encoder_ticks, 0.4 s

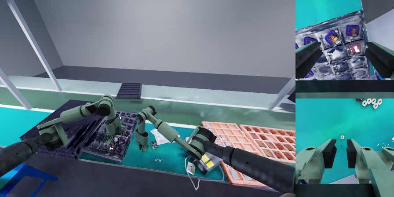R joints 154 -110 -112 -43 20 99 83, 512 29 40, 0 1 -100, -59 -81 -1, 19. L joints 30 78 -35 -96 -63 106 37, 520 195 156, -1 0 -100, -88 48 0, 73. Torso joints 676. Base. Camera 101 4 780, 82 -2 -57, -2 -100 1
3796,798,775,1557,2272,3179,2993,19,2385,2931,1648,958,1336,3260,2468,73,676,0,0,2048

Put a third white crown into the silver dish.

3795,798,773,1598,2275,3143,2981,20,2385,2931,1648,958,1336,3260,2468,75,676,0,0,2048
